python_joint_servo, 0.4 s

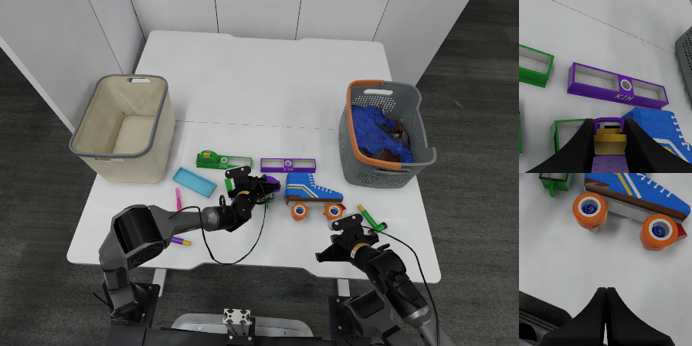R joints 28 38 -28 -8 51 10, 168 -240 187, 53 21 -82, 37 -93 0, 0. L joints -55 110 -62 -82 -31 25, 365 -27 144, 80 -26 -54, 1 -89 45, 21. Camera -98 -29 973, 51 1 -86, 5 -100 2
right.servo_j([0.493, 0.657, -0.486, -0.139, 0.886, 0.173])
right.gripper.move(0.000)
left.servo_j([-0.957, 1.927, -1.082, -1.432, -0.549, 0.431])
left.gripper.move(0.021)

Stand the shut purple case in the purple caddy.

right.servo_j([0.495, 0.657, -0.492, -0.136, 0.886, 0.170])
left.servo_j([-1.070, 2.282, -1.629, -1.671, -1.012, 1.073])
left.gripper.move(0.010)
